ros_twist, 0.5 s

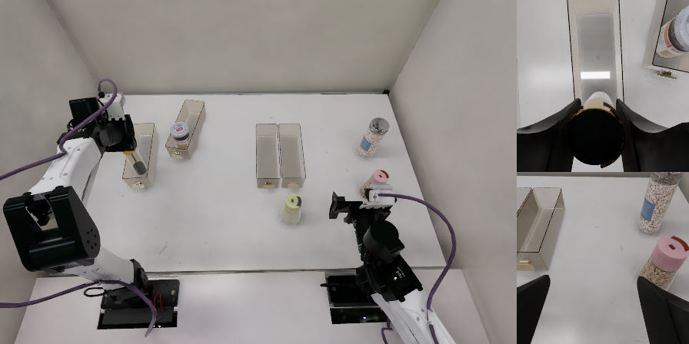R 227 -276 143, 100 -1 -7, -1 -100 -1, 97. L 410 378 155, 72 0 -70, 2 -100 1, 41. Camera -131 -2 849, 52 -2 -85, -2 -100 1

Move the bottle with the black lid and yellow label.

right_twist: {linear: {x: 0.000, y: 0.000, z: 0.000}, angular: {x: 0.00, y: 0.00, z: 0.00}}
right_gripper: {position: 0.097}
left_twist: {linear: {x: -0.010, y: -0.001, z: -0.025}, angular: {x: 0.01, y: -0.03, z: 0.00}}
left_gripper: {position: 0.021}
